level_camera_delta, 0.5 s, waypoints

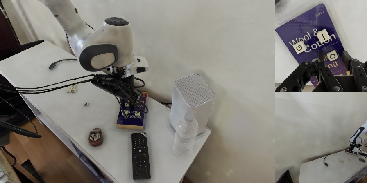R -71 548 498, 0 100 0, -83 -1 56, 39. Camera 595, -3 70 72, 100 5 0

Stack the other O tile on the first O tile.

R430468529500516500501
